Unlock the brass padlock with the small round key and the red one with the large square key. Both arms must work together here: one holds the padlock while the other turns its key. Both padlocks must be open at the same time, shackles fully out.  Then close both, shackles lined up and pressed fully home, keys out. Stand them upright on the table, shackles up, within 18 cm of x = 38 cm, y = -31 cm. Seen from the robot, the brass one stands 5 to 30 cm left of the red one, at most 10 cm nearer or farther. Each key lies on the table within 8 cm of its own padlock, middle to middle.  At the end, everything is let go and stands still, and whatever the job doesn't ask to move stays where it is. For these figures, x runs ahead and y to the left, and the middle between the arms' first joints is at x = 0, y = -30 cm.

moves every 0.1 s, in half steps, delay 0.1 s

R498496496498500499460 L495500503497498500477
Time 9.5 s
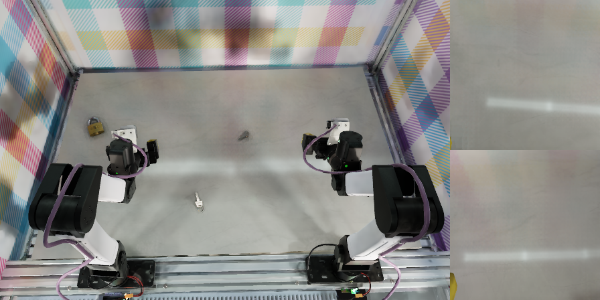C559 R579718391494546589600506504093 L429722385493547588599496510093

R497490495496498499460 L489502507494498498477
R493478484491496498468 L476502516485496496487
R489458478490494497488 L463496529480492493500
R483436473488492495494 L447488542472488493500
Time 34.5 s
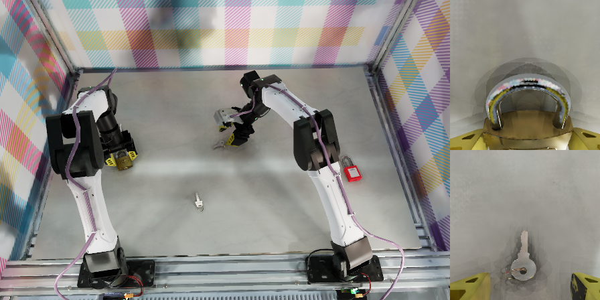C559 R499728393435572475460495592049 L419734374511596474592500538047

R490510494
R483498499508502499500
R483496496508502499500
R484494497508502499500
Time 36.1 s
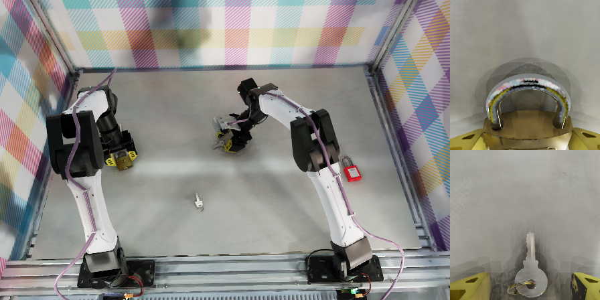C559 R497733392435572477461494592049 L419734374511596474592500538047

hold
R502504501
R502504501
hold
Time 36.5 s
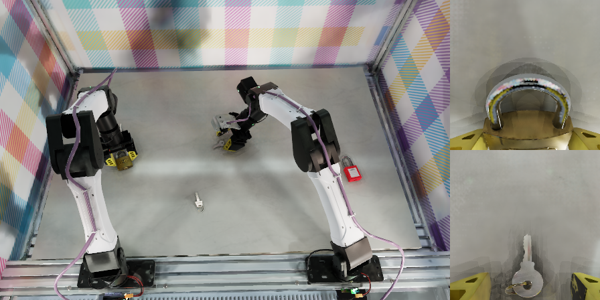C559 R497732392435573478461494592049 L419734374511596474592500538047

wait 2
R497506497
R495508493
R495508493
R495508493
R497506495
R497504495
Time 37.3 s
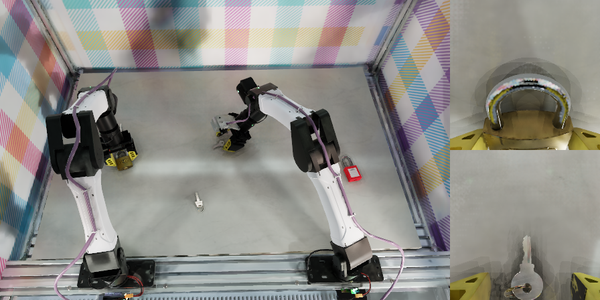C559 R496732392435573478461493592049 L419734374511596474592500538047

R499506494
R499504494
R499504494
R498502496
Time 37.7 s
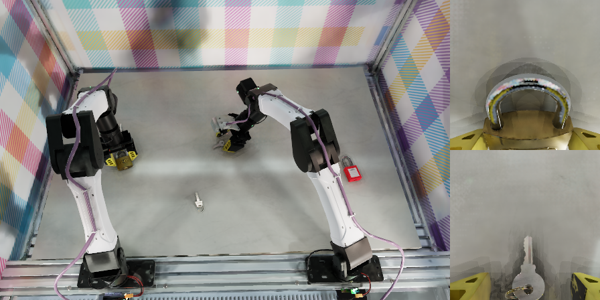C559 R496733392435573478461494592049 L419734374511596474592500538048

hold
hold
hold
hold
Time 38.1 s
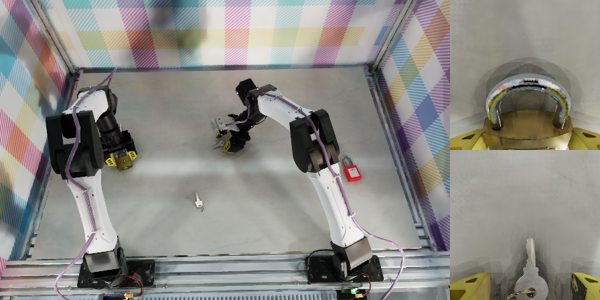C559 R496733391435573477461494592049 L419734374511596474592500538048

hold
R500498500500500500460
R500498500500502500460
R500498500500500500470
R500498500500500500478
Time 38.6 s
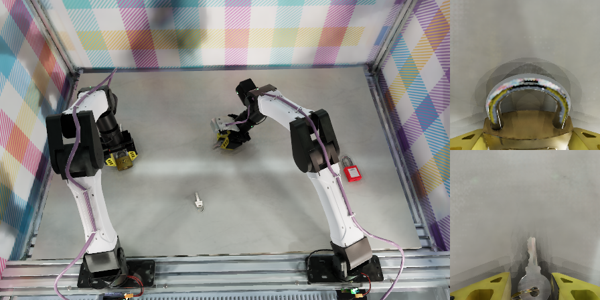C559 R496733391435573477461494592023 L419734374511596474592500538048

R500498500500500500478
R500498500500500500478
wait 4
R500490500 L500494500
R500482500 L500486500
R498468496501502496490 L509472505503498500490
R495454491502502491490 L518456507505496497490
R489448478504506483490 L544448516510490491490
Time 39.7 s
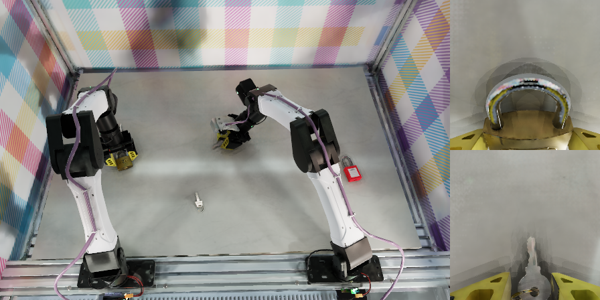C559 R496732391436573478462494592023 L419734374511596473592500538048

R486450467505510475490 L570438525517484486490
R490466471504510477490 L569438526518484484490
R497488466502514473490 L579434530524482481490
R504508467503518469490 L585430539529478477490
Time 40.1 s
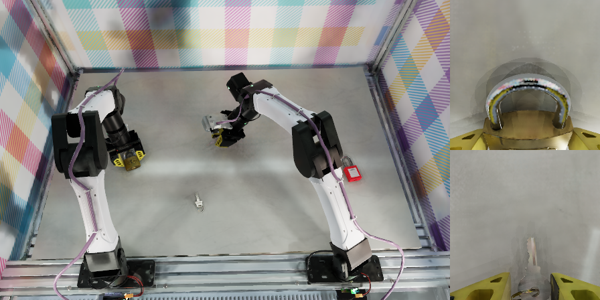C559 R492723387441579483463492592023 L426734374516595473591496541048

R508516465505520465490 L592426546535478474490
R502506470511522468490 L603420552537478471490
R497494479517524473490 L606418551538476467490
R499490486522526474490 L606416551537476465490
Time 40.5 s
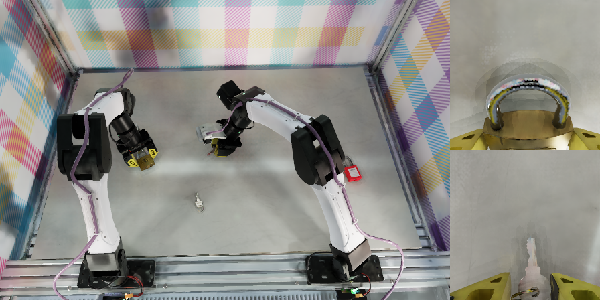C559 R492724378454588486468498595023 L438732374526594478587487548048

R501488490525528476490 L607412547534478463490
R502488491525530479490 L609408547533480460490
R504488493527530481490 L609404544532480459490
R505486494527532483490 L610400537529482456490
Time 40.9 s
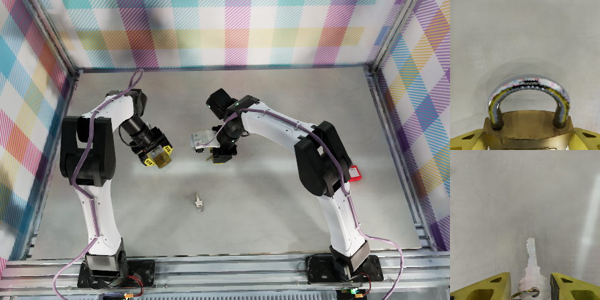C559 R491721372464593498477493597023 L452729375539591485580474554048

R505482497530532486490 L610394534528484453490
R507482498531532487490 L611392530527486452490
R508478499533534491490 L609386523525488451490
R507476501534534494490 L610382518524490450490
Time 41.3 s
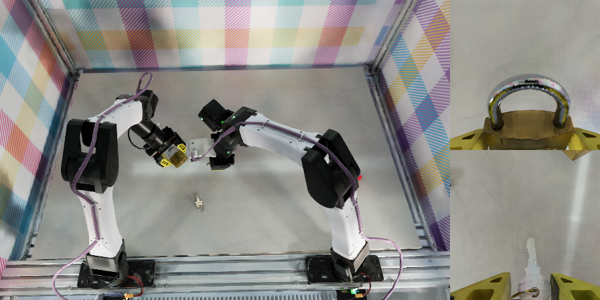C559 R492718366472595512487484598023 L465725373552585489572463559048

R509474502535534495490 L607378516522492448490
R510468501538538498490 L606374510521494447490
R513462497543540502490 L604370503519496446490
R510468506536534504490 L583380509521498453490
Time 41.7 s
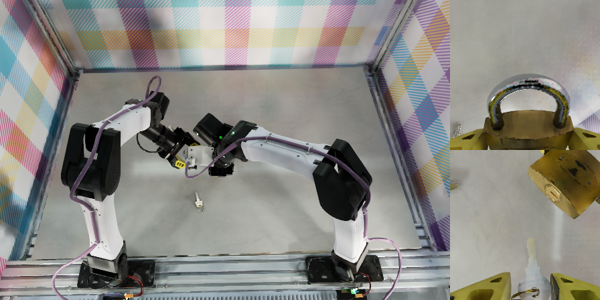C559 R493715361478594527498472596023 L478720370564576490564455562048

R512462507538538508490 L568384512520500457490
R515458507542542512490 L557390516522500461490
R524456496545544514490 L546398520523500467490
R522446492549544520490 L539404519524500471490
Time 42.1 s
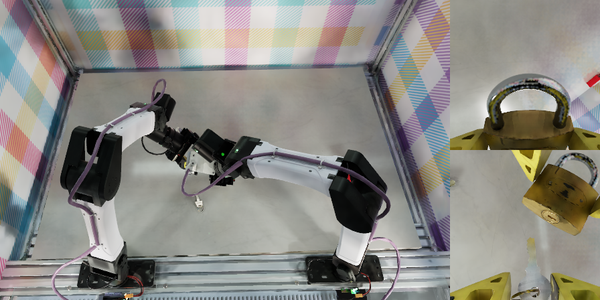C559 R496710356482588543511458590023 L484717367571569489558451565048

R524440499549546525490 L533406523526502472490
R527440502551546529490 L528408523526502475490
R527444505548544533490 L528408523526502475490
R526446509546542533490 L526408525526502475490
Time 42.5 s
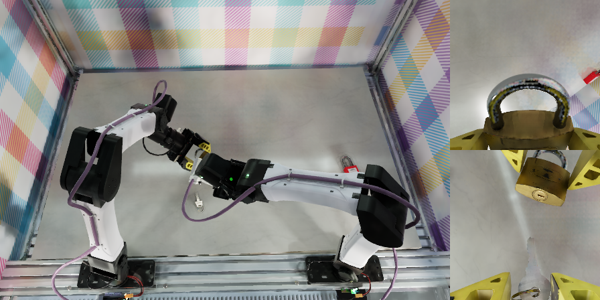C559 R501703349483576563530443576023 L486715367573567489556449565048

R516456518537534528490 L525416523526502478490
R506464531532530524490 L519434518520502483490
R496474539529526522490 L514456514515502489490
R491482542523520516490 L508478512507502495490
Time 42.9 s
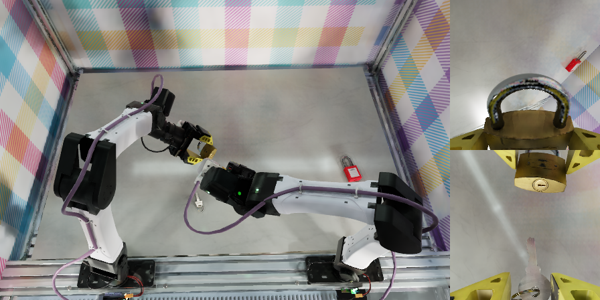C559 R503699348483567572543439566023 L488707369578562494552439560047

R488490542518516513490 L504490508
R488496539516512508490 L501496506
R486502538515512504490 L499504502
R491506539512510502490 L498506499
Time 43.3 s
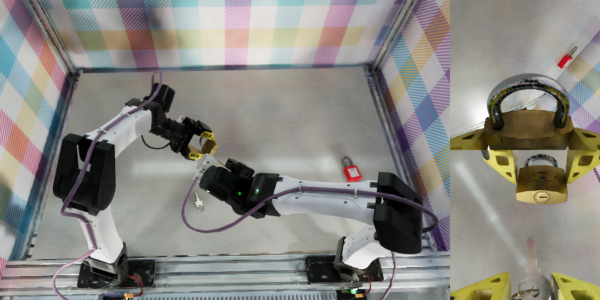C559 R501697350481563576549439563023 L489704370580560496551436558047

R491510542511510499490 L498508499
R490508544511510499490 L497508497
R488506537511508499490 L497508497
R489502532511508499490 L498506499
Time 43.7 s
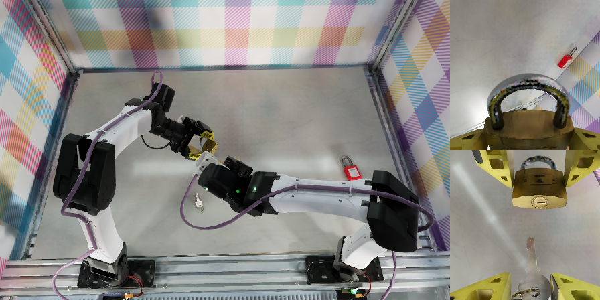C559 R501699353482562576550439562023 L489704370580560496551436558047

R491496529510508501490 L498506499
R491494529512508502490 L498506499
R491494529510508501490 L498508499
R491494529510508501490 L498508499
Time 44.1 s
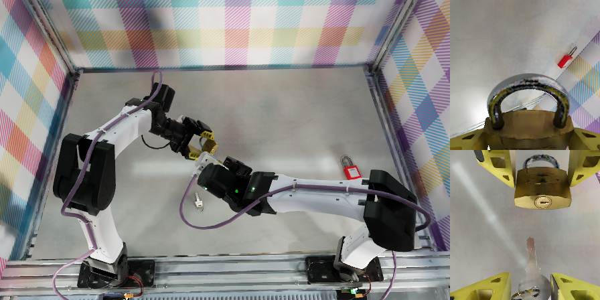C559 R500699353483562576550439561023 L489704370580560496551437558047

R492492525510506501490 L498508499
R493488518509504502490 L498508499
R495486509506502502490 L498506499
R498492506 L498506499
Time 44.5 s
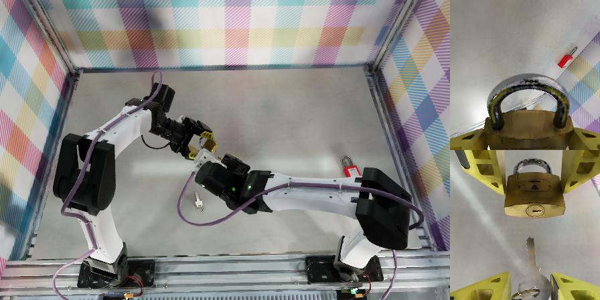C559 R500699356485559579551436558023 L489704370580560496551437558047

L498506499
R501504498 L498506499
R501506498 L498506499
R501504498 L500506500
R501504498 L500506500
L500504500
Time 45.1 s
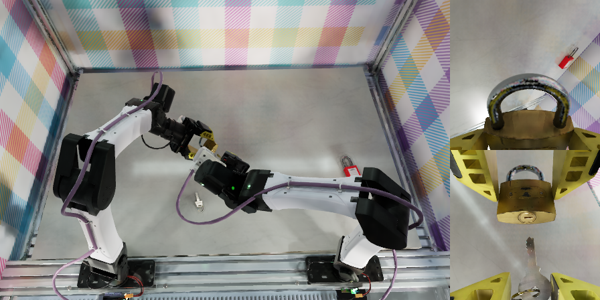C559 R499698357485558580552436557023 L489704370579561496551437559047

R501504498
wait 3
R498506499503504503490
R496508502508506506490
R495510503512510510490
R493510505514514514490
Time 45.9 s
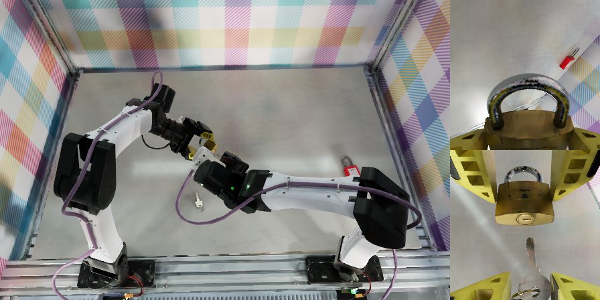C559 R499698357485557581553435555023 L489705370579561495552437559047

R497514503516516516490
R497518500516516516490
R496518499512512510490
R495514503508508509490
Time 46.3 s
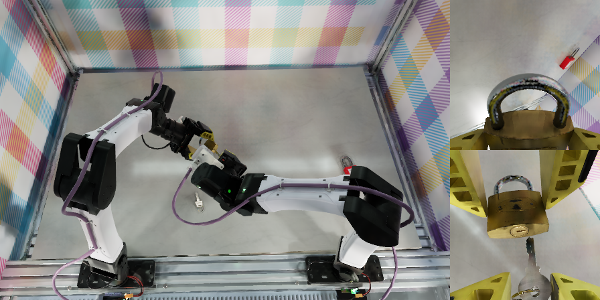C559 R498700359488550586560435546023 L489705370579561495552437559047

R496510502505504507490
R500506497503502505490
R503506497
R504508495
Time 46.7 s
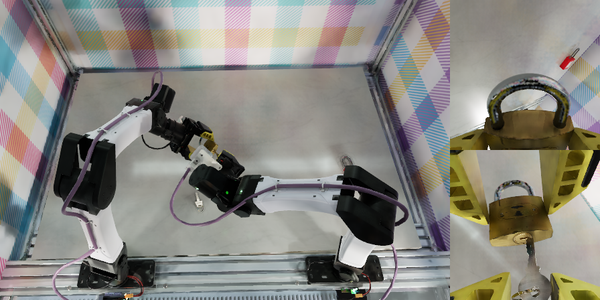C559 R497700360488549586561435545023 L489705370579561495552437559047

R504508495
R504508495
R504508495
R504506495
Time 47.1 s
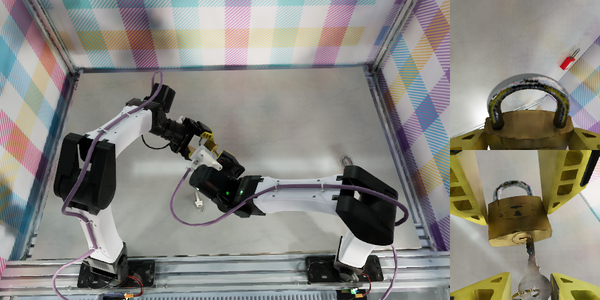C559 R497700360488548587562436544023 L489705370579561496552438559047

R501504496
R501502496
hold
hold
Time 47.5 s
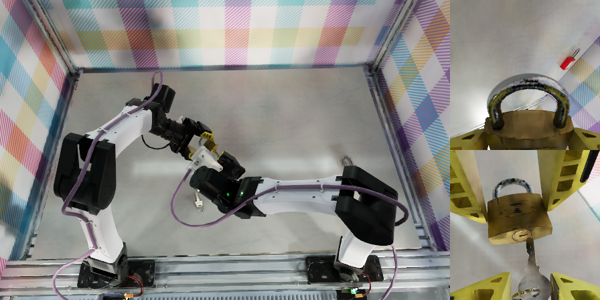C559 R497701360488547587563436544023 L489705370579561496552438559047

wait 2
R498502499
R494504498
R492506501
R492506504
R491502508
R491498511
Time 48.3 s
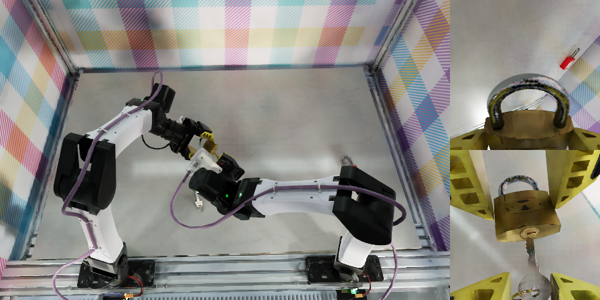C559 R497702359488548587562435544023 L489705370579561495552438559048

R490496509
R491496508
R491494508
R491494508
R491494508
R491494508
R489494507
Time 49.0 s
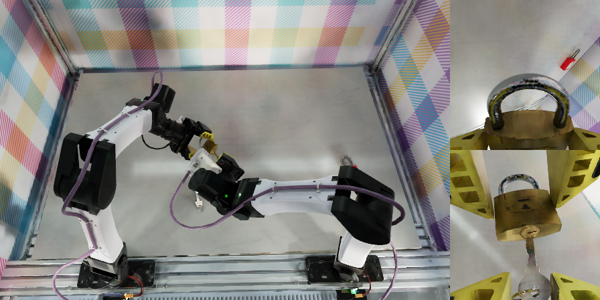C559 R497702359489548587562435544023 L489705370579562496552438559048

R489494504
R490494502 L503498497
R492494501 L504498495
R492494501 L504498495
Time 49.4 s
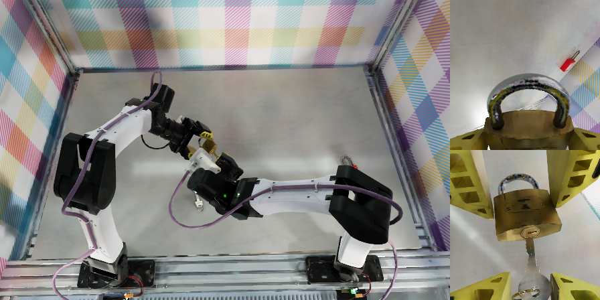C559 R496703360489548587562435543023 L488705371579562496552438559048

R492494501 L504498495
R493494499 L504498495
R494496501 L504498495
R496498499 L502498494
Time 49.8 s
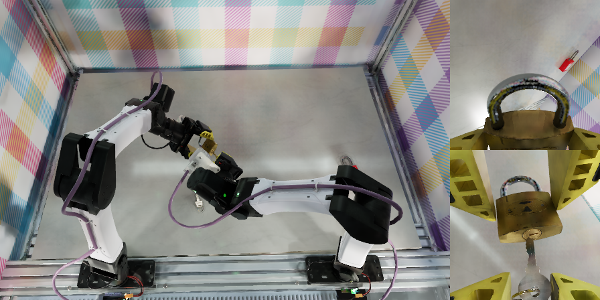C559 R496702360489547587562434544023 L488705371579561497551437558048

R496498499 L502498494
R497498500 L502498494
R497498500 L502498494
R497498500 L502498494
L502498494
L501498496
L501498496
L502498494
L501500496
R497496503503500503490 L501500496
R499496504 L501498496
R498496506 L503498497
R496494505 L501500496
R496494505505502504490 L501500496
R495492503503502505490 L501500496
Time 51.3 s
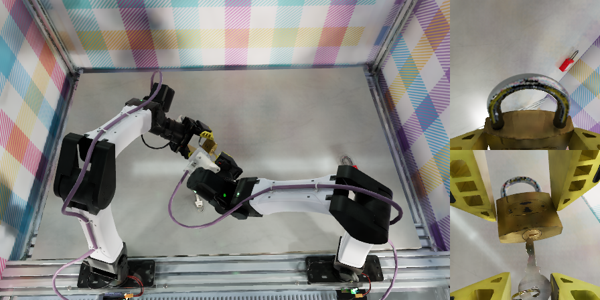C559 R496702360489547587561434544023 L488705371579561497552437558048

R495494506503502505490 L501500496
R496496507505502504490 L503500497
R496498507505502504490 L501500496
R498498509505502504490 L501500496
R496498507503502505490 L501500496
R496498507503502505490 L503500497
R498498509503502505490 L502500494
R498498509503502505490 L501498496
R498498509503502505490 L502500494
R496498507503502505490 L502500494
R496498507503502505490 L502500494
R498498506503502505490 L502500494
R498500506503502505490 L502500494
R498500506503502505490 L502500494
R498498506503502505490 L502500494
R498500506503502505490 L502500494
R498498506503502505490 L502500494
R498498506505502507490 L502500494
R501498506505502507490 L502500494
R499496504505502507490 L502500494
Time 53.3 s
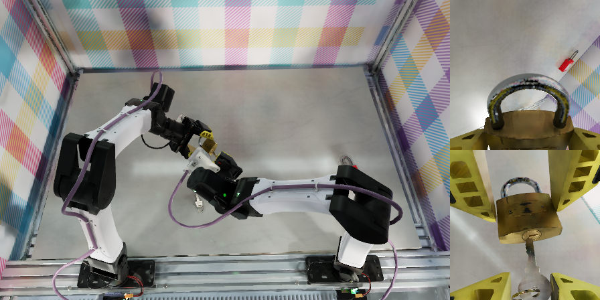C559 R495702360488547587561434544023 L488705371579561497551437558048

R499496504505502507490 L502500494
R497496503505502504490 L502500494
R496494505505502504490 L502500494
R498496506505502504490 L502500494
R499500507505502504490 L502500494
R499500507503502505490 L502500494
R501500508503504505490 L502500494
R501502508503504505490 L502500494
R499502507503504505490 L504500493
R499500507503504505490 L504500493
R501502508503504505490 L502500494
R501502508503504505490 L502500494
R499502507503504505490 L504500493
R499500507503502505490 L504500493
R501500508503504505490 L504500493
R499502507503504505490 L502500494
R499502507503504505490 L504500493
R499502507503502505490 L504500493
R499502507503502505490 L504500493
R499502507503504505490 L502500494
R502500507506502505490 L502500494
R502500504506502505490 L504500493
R502498504506502505490 L504500493
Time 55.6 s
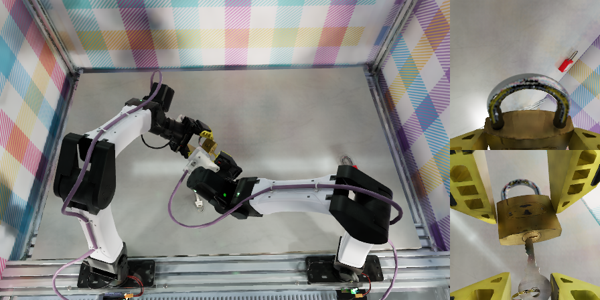C559 R495701360488547588561434544023 L488705372579561497551436558048

R502498504506504505490 L504500493
R500496503506504505490 L504500493
R497496503506504505490 L504500493
R499500504506502505490 L504500493
R501502506506502505490 L504500493
R501504506506502505490 L504500493
R502504507505502507490 L504500493
R502504507505504507490 L504500493
R502504507506504505490 L505500491
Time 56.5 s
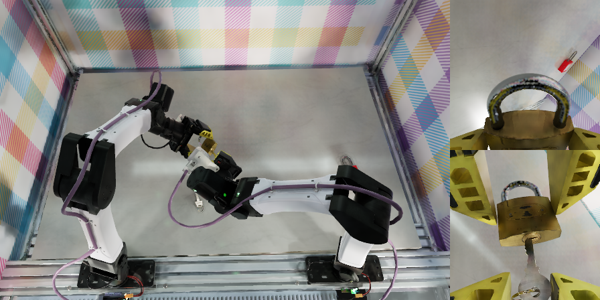C559 R495701360487546588561434544023 L488705372579561498551436558048

R502502507506504505490 L505500491
R502504507506504505490 L505500491
R502504507505504507490 L505500491
R502504507503504505490 L504500493
R502504507503504505490 L505500491
R502504507506504505490 L505500491
R503504505506504505490 L505500491
R503504505506504505490 L505500491
R502504507503504505490 L505500491
R502504507503504505490 L505500491
R503504505505504504490 L505500491
R506502505506504505490 L505500491
R510500506508506506490 L505500491
R510502506508506506490 L505500491
R509502505508504506490 L505500491
R506502505506504505490 L503500490
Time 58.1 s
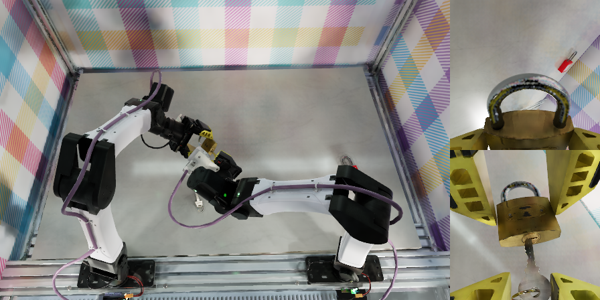C559 R495701360487546588562434543023 L488705372579561498551436557048

R505502504505504504490 L503500490
R505502504505504504490 L503500490
R505502504506504502490 L503500490
R505502504506504502490 L503500490
R505502504505504504490 L503500490
R505502504505504504490 L503500490
R505502504506504502490 L503500490
R505502504506504502490 L503500490
R505502504505504504490 L503500490
R505502504505504504490 L503500490
R505502504505504504490 L503500490
R505502504505504504490 L503500490
R505502504505504504490 L503500490
R505502504505504504490 L503500490
R507500504507504504490 L503500490
R510500503507504504490 L503500490
R512500505507504504490 L503500490
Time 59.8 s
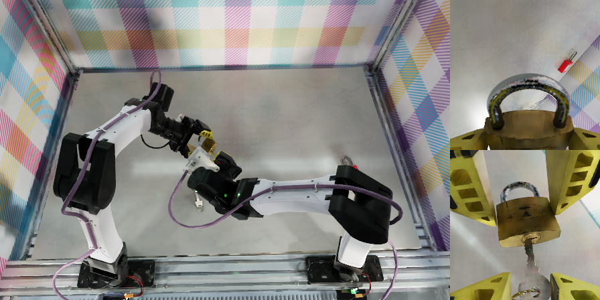C559 R495701361487545588562434543023 L488705372579561498551436557048

R510500506507504504490 L503500490
R509502505507506504490 L505500491
R506502502505506504490 L506500490
R506502502505506504490 L505500488
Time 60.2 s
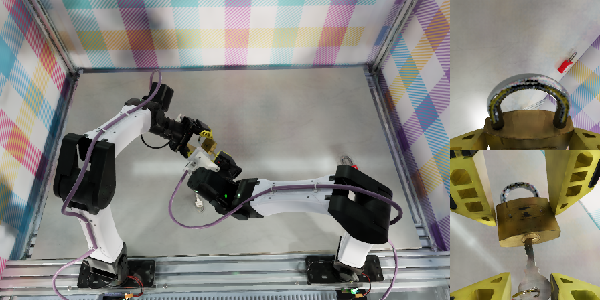C559 R495701361487544589562434543023 L488705372579561498551436557048

R506502502506506502490 L505500488
R506502502505506504490 L505500488
R507502504505506504490 L503500490
R506502502506506502490 L505500488
R506502502506506502490 L506500490
R507502504505506504490 L506500490
R507502504505506504490 L506500490
R506502502505506504490 L506500490
R507502504506506502490 L505500488
R506502502505506504490 L505500488
R506502502505506504490 L505500488
R507502504505506504490 L506500490
R510500498505506504490 L505500488
R515498492506506502490 L505500488
R519496487506506502490 L505500488
R523496482506506502490 L506500490
R529494480506506502490 L505500488
R532494477506506502490 L503500490
R531494479506506502490 L502500494
R531494479504506501490
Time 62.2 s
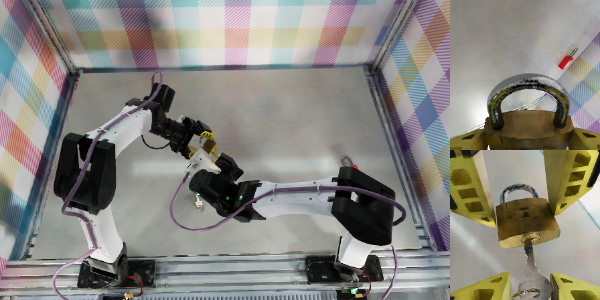C559 R496701359486544589563434542023 L489704371580560496551437558048

R534492478504506501490 L497504503
R534492478504506501490 L495504506
R531494482504506498490 L494504508
R528496485504506498490 L491506511505496504490
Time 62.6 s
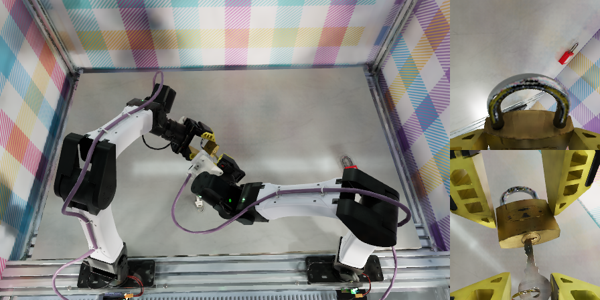C559 R496700358485543589564436542023 L490704369580559494551437558048

R530498489504508495490 L490506512505496504490
R533500491504508495490 L490506512505494504490
R533500491505508494490 L490506512505494504490
R532500490504508493490 L490504512505496504490
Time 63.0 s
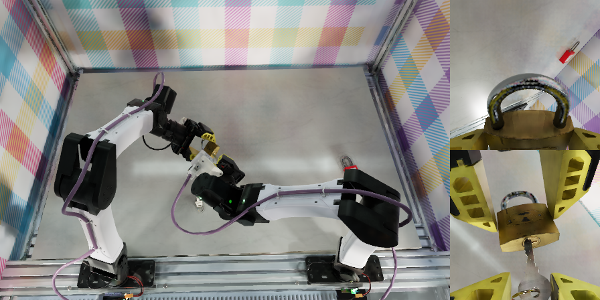C559 R496699357484543589565437542023 L490705368580559493551438559048

R528504495504506493490 L492498516507496504490
R523510498501506490490 L492496519507496504490
R520514498500504487490 L493496518507496504490
R513510500499502492490 L496494515507498504490
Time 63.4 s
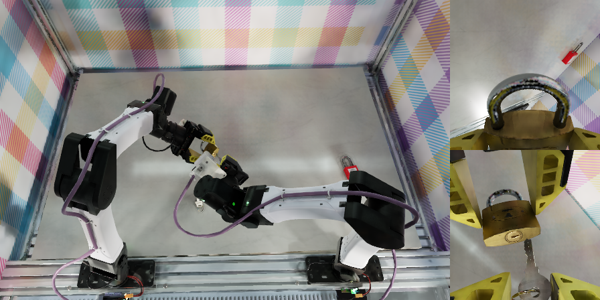C559 R499698356486541590566436539023 L490705368580560493552438560048

R506508499499500494490 L497494513507498501490
R503508500 L498492512
R500504500 L499490510
L499492507
